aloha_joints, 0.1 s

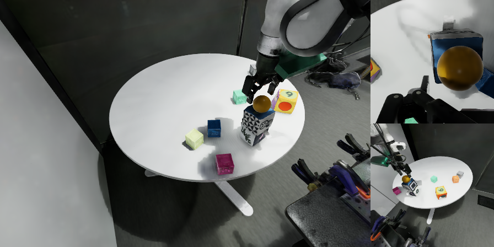R joints 10 13 6 -137 -3 151 18, 487 147 204, 2 0 -100, -2 100 0, 84. Camera 139 553 602, 66 -24 -71, -42 -90 -8
[0.179, 0.234, 0.110, -2.390, -0.057, 2.638, 0.309, 1.00]

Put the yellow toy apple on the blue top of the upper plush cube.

[0.173, 0.085, 0.124, -2.395, -0.013, 2.478, 0.278, 1.00]
